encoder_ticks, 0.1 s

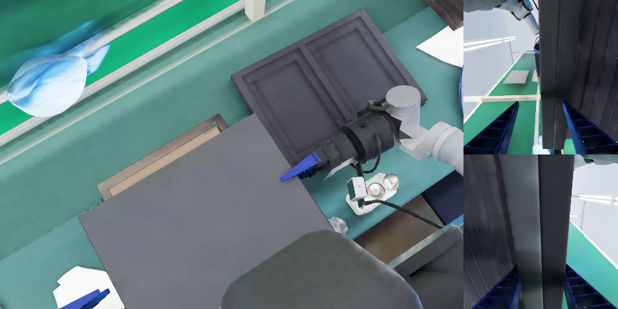R joints -8 -61 26 -81 -156 81 60, 262 -173 225, 0 100 -1, 0 1 100, 49. L joints -6 62 -18 -72 156 94 -62, 262 232 243, 0 -100 1, 1 -1 -100, 64. Camera 146 22 1124, 23 -15 -96, -53 -85 0
1952,1355,2348,1131,274,2971,2731,49,1978,2756,1845,1232,3828,3118,1345,64

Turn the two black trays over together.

1952,1354,2348,1130,274,2971,2731,30,1957,2722,1823,1272,3807,3127,1361,74
